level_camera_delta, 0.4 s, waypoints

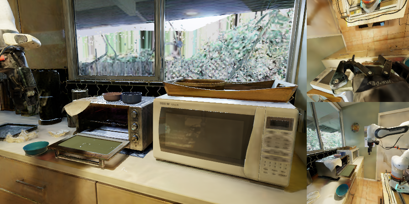R -379 115 543, 25 96 -10, -79 26 56, 88. Camera 434, 0 18 98, 100 1 0

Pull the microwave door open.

R559500517492510482500
